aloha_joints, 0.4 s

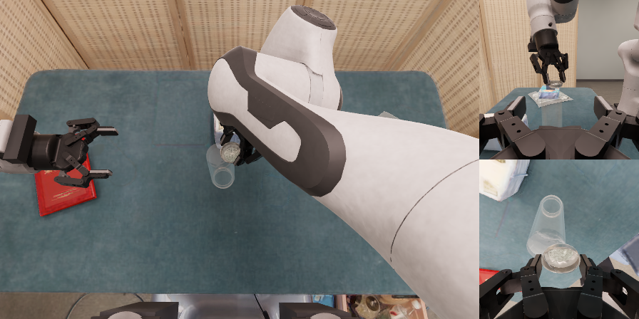R joints 14 -5 6 -132 28 118 17, 416 -14 247, -22 34 -91, -84 -54 0, 47. L joints 5 14 30 -135 -64 67 109, 395 237 277, 2 -100 0, -100 -2 0, 85. Camera 154 -24 860, 36 -1 -93, 1 -100 1
[0.086, 0.241, 0.529, -2.349, -1.114, 1.169, 1.901, 1.00, 0.240, -0.093, 0.098, -2.308, 0.480, 2.065, 0.293, 0.56]

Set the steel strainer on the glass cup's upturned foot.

[0.086, 0.241, 0.529, -2.349, -1.114, 1.169, 1.901, 1.00, 0.256, -0.018, 0.115, -2.266, 0.527, 2.100, 0.317, 0.08]
